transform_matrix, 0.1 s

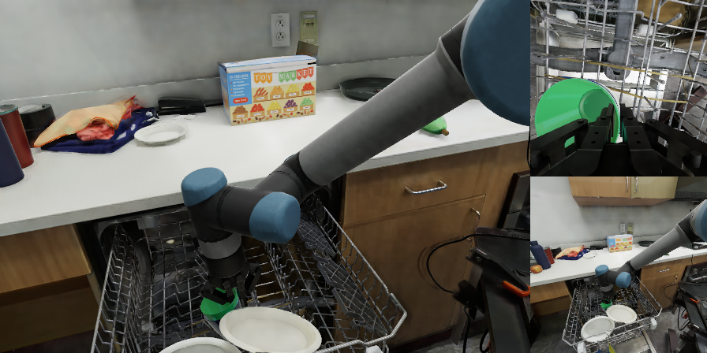R 738 31 -207, -9 -8 -99, -68 -72 12, 6. Camera 452 462 343, 39 -80 -46, -91 -41 -5
matrix: 0.727 -0.681 -0.087 0.738 -0.686 -0.723 -0.079 0.031 -0.009 0.118 -0.993 -0.207; gripper: 0.006

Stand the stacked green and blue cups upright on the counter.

matrix: 0.727 -0.681 -0.085 0.740 -0.686 -0.723 -0.080 0.032 -0.007 0.116 -0.993 -0.203; gripper: 0.000
